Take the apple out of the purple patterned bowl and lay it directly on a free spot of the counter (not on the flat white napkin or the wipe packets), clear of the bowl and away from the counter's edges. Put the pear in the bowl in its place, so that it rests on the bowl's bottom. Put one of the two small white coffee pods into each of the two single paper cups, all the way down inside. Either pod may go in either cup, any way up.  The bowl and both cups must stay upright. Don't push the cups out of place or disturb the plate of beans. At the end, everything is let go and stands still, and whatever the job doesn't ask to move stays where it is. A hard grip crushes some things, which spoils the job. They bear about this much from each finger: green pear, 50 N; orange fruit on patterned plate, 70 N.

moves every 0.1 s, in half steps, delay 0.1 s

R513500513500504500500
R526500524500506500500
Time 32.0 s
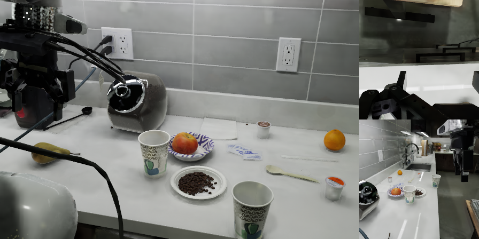C525 R427580418487598488404491525088e429495308

R563500559500520498500
R597498590500532496500
R627496619498548494500
R642498634495558492500
R649500642495568492500
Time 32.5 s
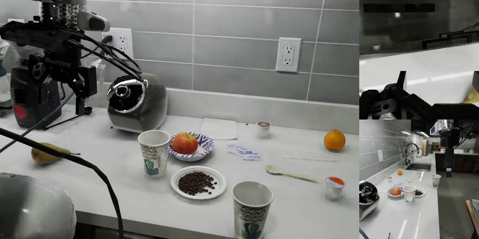C525 R442579431487599493410492543088e431492320

R649502646493572491500
R649502648495578490500
R649502648495582490500
R649506648495584490500
R649512648495586490500
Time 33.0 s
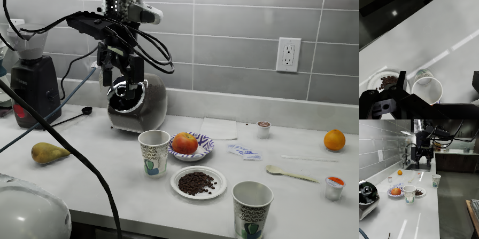C525 R465580453490599497436496577088e437489342

R649526646495586490500
R649536646495586490500
R643560642495582490500
R639576638495578492500
R500500500500500500500
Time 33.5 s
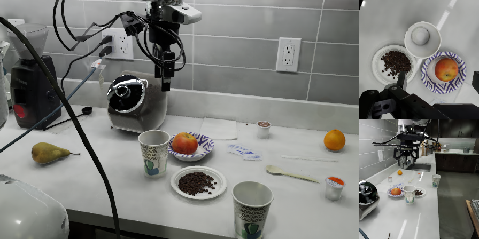C525 R488584474495600502478497598088e448494363

R500500500500500500500
R493492491
R493490489
R495494490
R497494490
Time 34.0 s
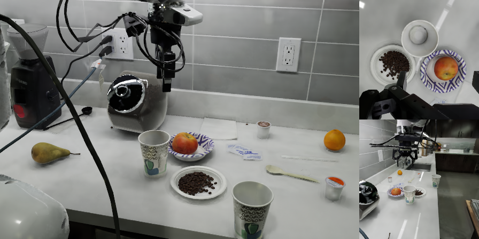C525 R488585476495600502479497598088e449495364

R497494490
R495510488500500500500
R495524486500504500500
R495558484498518498500
R497588484498532498500
R503608492498544496500
R510614501496550496500
R526606528496558496500
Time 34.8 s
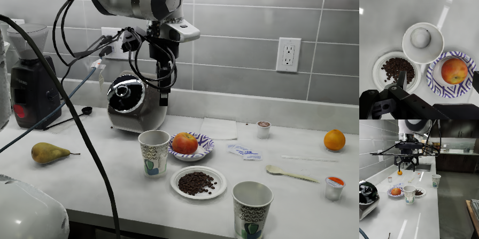C525 R488595474495600502493498600088e449495365

R542594554496562494500
R556574579496562494500
R566558598495560494500
R566542606494552496500
R564534605494544496500
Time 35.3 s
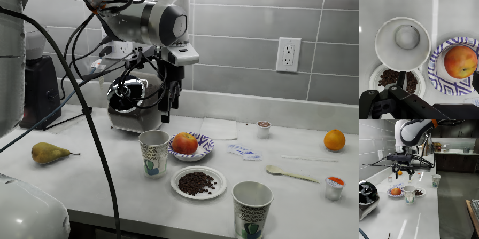C525 R495610484498600503531498595088e454502377

R552528582494532496500
R539520561492524497500
R525514538492516497500
R516510521492510497500
R511508511494506498500
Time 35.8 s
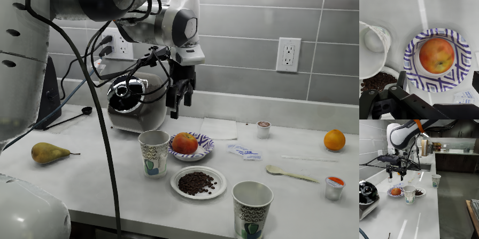C525 R500612494499600503542498591088e458509386

R510508505494506498500
R508508503494506498500
R508508503492506497500
R506508502494504498500
R504508504
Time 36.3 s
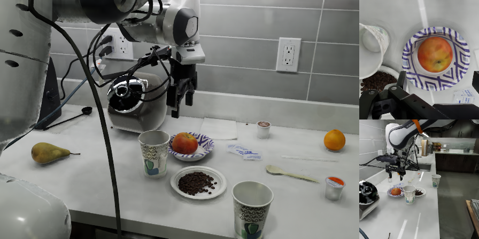C525 R501612495500600501544499590088e458510387

R504506502
hold
hold
R500496498
R498496498
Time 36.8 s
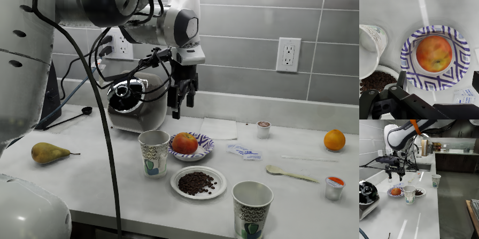C525 R502614495501600500545500589088e458511389

R498498498
R496498498
R496498498
R496498498
hold
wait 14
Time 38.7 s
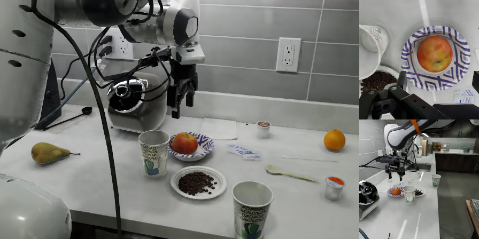C525 R501613495500600499545500589088e458511389

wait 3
R504518504
R505534508500502502500
R507576511500506502500
R511616517502512502500
R511640519504512500500
R511646519504508500500
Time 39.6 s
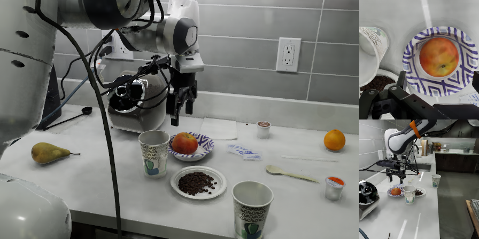C525 R501624494500600498547502588088e459514391

R509620517504506500500
R509592517504506502500
R509560517504506500500
R507544511
R505536508
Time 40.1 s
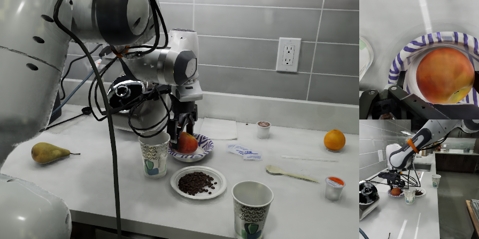C525 R502639495501600499548501588088e461520396

R505530508
R505522510502504502460
R505518512502504502460
R507514513502504502460
R507514511502504502460
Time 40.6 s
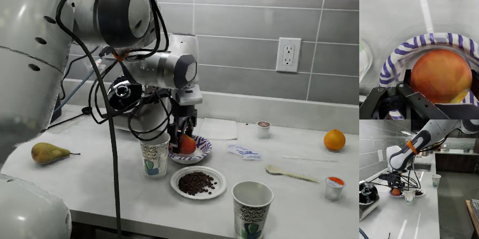C525 R501642495500600499548501587074e461521397

R507514511502502500460
R505514510502500500460
R505514510502500500460
R505514510
R505514510
R505514510
R505514510
R505498510
R505480510
R505432510
R505384510
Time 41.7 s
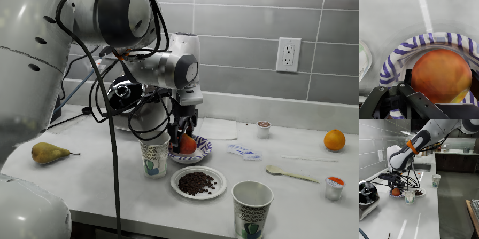C525 R502641495499600500549501587074e461519396

R496334496
R485300481498496500490
R456304442498490500490
R433324412498484500490
R397374383498478500490
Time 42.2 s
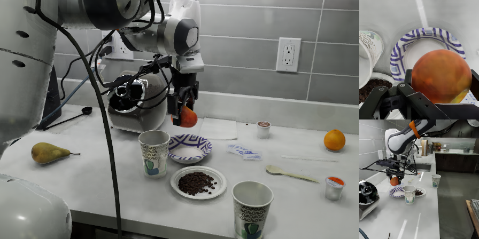C525 R500612494500600501548499588074e456510387

R369418363496474500490
R342464371496472500490
R326494390498470500490
R327530430500470498490
R335556461502470496490
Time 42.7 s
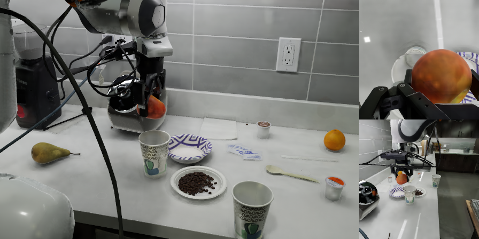C525 R475605479498600499536502593074e447498372

R363590487502474494490
R387616505502476494490
R427630512502480494490
R454640518502484496490
R481622516502488496490
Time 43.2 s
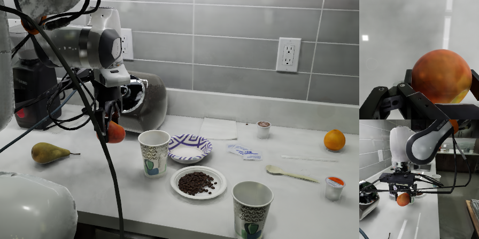C525 R448628477498600499520502598074e443499376

R495602516502490496490
R501564512502492496490
R503536512502494496490
R503508512502494496490
R505500512502494496490
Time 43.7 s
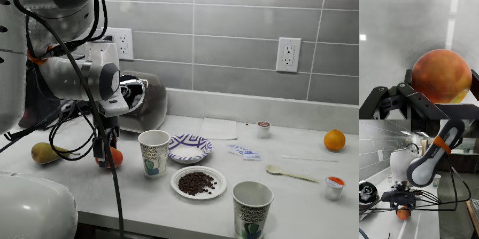C525 R447642477498600498519502598074e444505385

R505502512502494496490
R505502512502494496490
R505502512502494496490
R505502512502496496490
R503502510
R503502510
R503500508
